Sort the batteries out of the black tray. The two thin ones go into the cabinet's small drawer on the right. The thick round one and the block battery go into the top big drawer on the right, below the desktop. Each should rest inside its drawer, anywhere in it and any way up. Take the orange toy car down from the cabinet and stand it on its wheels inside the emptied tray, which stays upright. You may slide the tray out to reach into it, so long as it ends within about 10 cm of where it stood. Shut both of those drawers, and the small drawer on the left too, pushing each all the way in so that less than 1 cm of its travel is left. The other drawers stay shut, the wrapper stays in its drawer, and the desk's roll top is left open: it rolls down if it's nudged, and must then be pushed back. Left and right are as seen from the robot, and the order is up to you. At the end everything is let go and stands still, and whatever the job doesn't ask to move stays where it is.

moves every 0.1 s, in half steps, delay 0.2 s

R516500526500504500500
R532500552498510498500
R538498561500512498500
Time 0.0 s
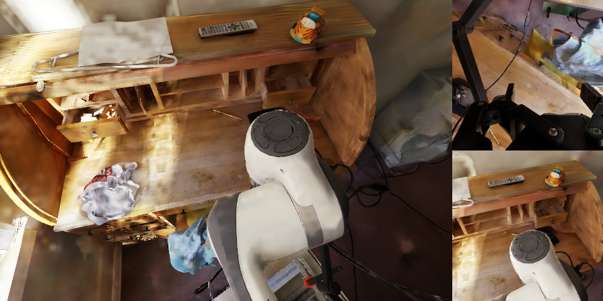C561 R527641296512598514429518432088e545557172

R549496580499514496493
R554496591497516496493
R560496600497516494495
R549496586499514494500
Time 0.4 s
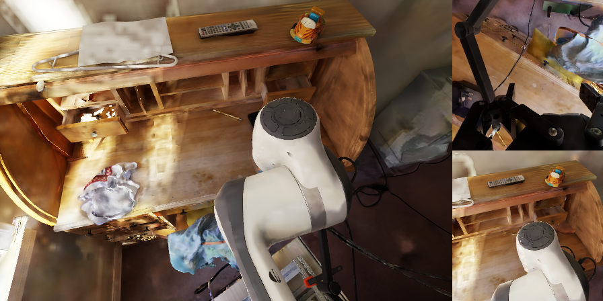C561 R532641304512598513425517436080e543554179

R550498588499514494495
R552498591499514496495
R557498598500516498495
R549498582500514498500
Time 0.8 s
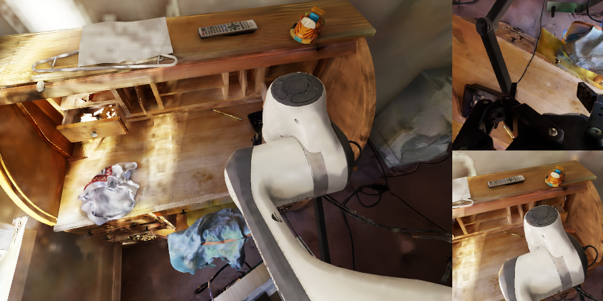C561 R538641314514598511421518441076e539549191

R545502584500512500495
R544504588500512502495
R549506598501514504500
R541506583501510504500
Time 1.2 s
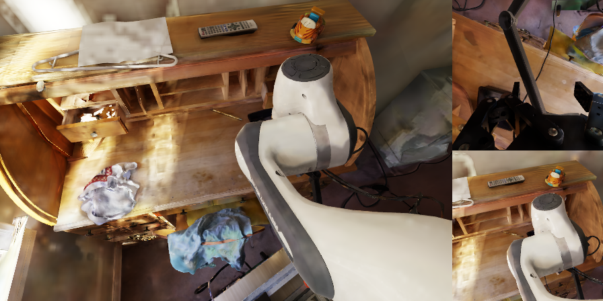C561 R545642324516598510417518447071e537546202

R544510586501508506494
R542516589503508508494
R549518596505508509500
R541514581503506508500
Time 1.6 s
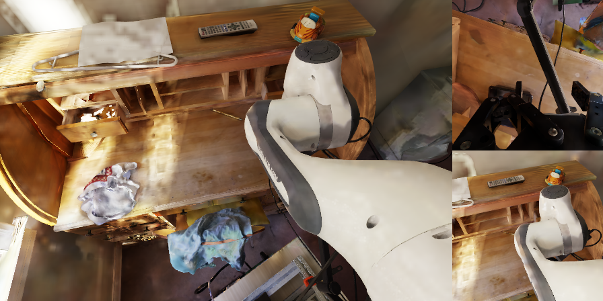C561 R551644334513599509414516452065e534546213

R541520583505504509494
R542526587508504513494
R547532594510504515495
R542526579508504511500
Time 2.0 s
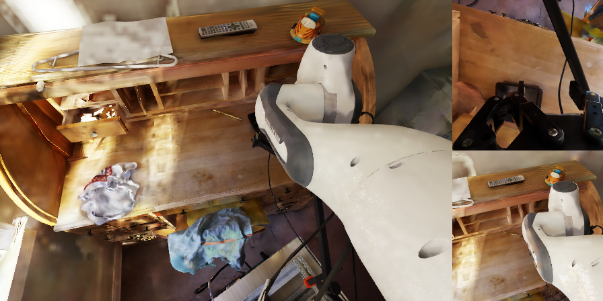C561 R556647344508599511411512456058e531547224

R544532578508502513493
R543538581511502517493
R548544588513502520493
R546536574512502512500
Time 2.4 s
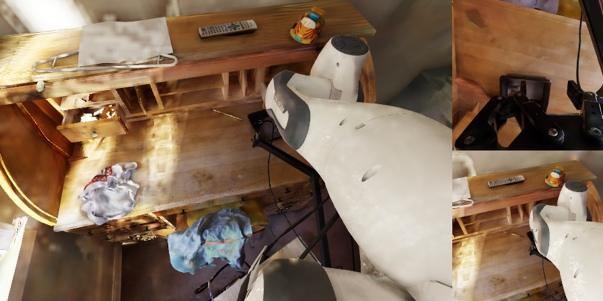C561 R561652353499599514409505459051e529549235

R546542576514502512494
R540546579517502516494
R539550585517502520500
R535540572514500514500
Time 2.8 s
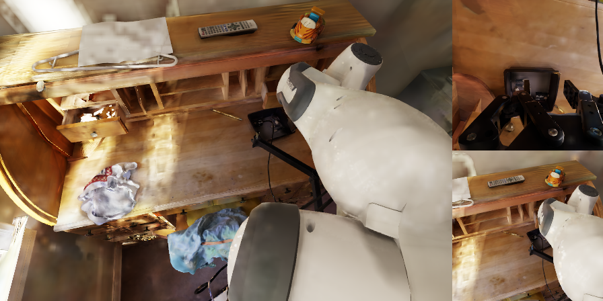C561 R566659362490597520408498462045e528554246

R536546575516502514495
R530550578519502517495
R531558586523502521500
R531548572519502515500
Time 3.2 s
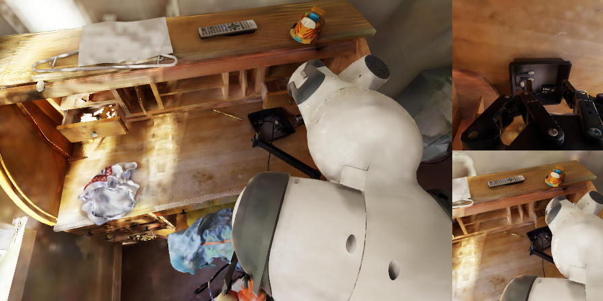C561 R570667370481594527407492464040e530559256

R531552572521502515500
R525550571521502515500
R521546572522502515500
R524542565520502513500
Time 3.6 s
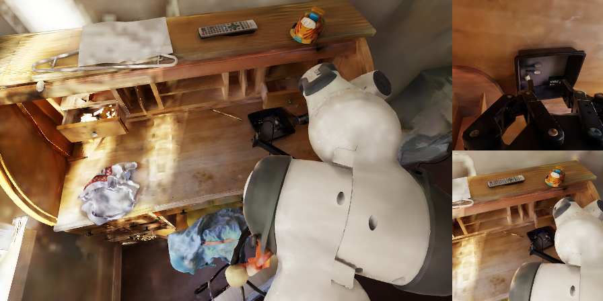C561 R573675377472589535408485465040e534566263

R521532556518502509500
R518524550515502508500
R515518546513502506500
R513512543513502504500
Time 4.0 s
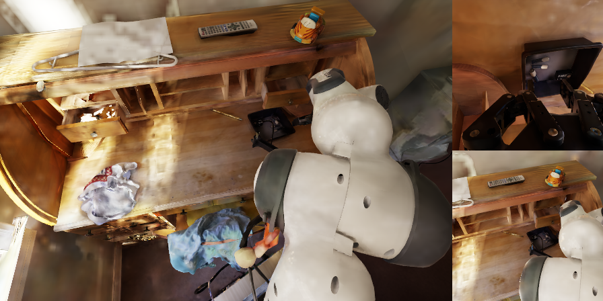C561 R575682383467585542408482465040e537572269

R512510539513500504500
R511510535513500504500
R511510533511500504500
R513510530511500504500
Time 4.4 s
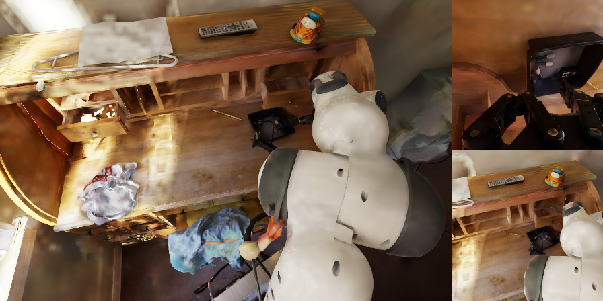C561 R576685386465582545408480466040e539575271

R510506529510500502500
R508502525509500503500
R508498523508500501500
R505494521506500501500
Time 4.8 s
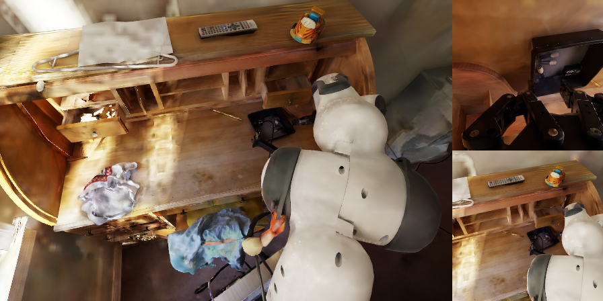C561 R577687388464581547408479466040e541577272

R505494519506498501500
R505494517506498501500
R504494516
R504496514
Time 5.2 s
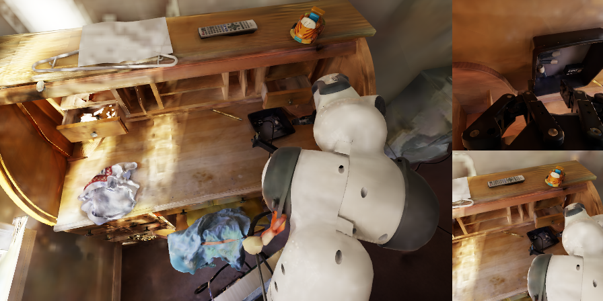C561 R577687389464580547408479466040e541578273

R503498508
R501498504
hold
hold
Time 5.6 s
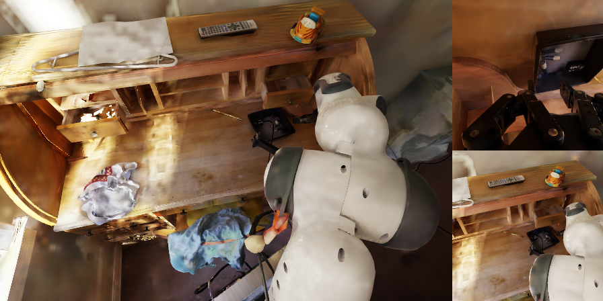C561 R578687390464579549409480465040e542578273

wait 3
R494522513
R490542528500502500500
R488560538
R489572544
R498556537
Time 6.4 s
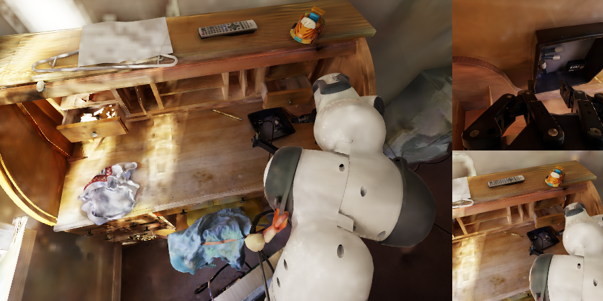C561 R576690392462579549409478464040e542581275

R501548534501504496500
R503540532501506496500
R504526526501506496500
R504526524501504496500
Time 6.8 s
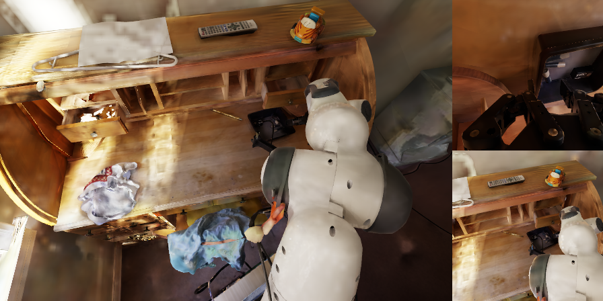C561 R573698396462579548409478464040e543587279

R503526522501504496500
R503526520501504496500
R505522517501504496500
R504520516501504496500
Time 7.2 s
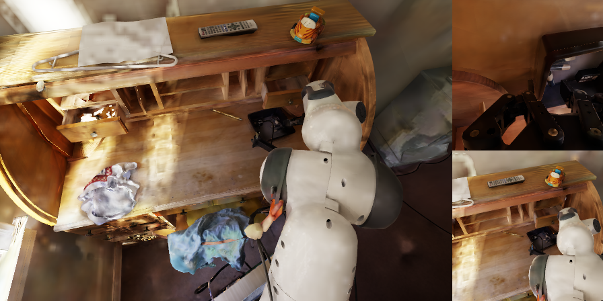C561 R572702398462579549409478464040e543590280

R504518516501504496500
R504518516501504496500
R502520516501504496500
R502520516501504496500
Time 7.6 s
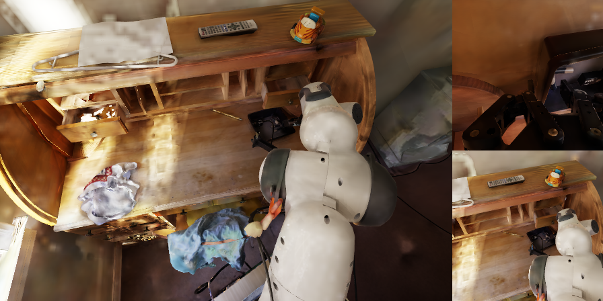C561 R572704399462579549409478464040e543593282

R504516514499504496500
R508510511499504496500
R510506511501504496500
R509502509499506496500
